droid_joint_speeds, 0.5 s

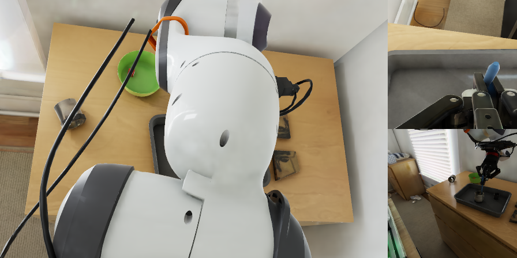R joints -11 49 -6 -76 -15 84 -25, 505 -226 128, -71 -15 -69, -20 98 0, 7. Camera 287 4 850, 32 -20 -93, 4 -97 23

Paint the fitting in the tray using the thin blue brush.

[0.03, 0.05, 0.02, 0.10, 0.02, -0.06, 0.03, 0.99]
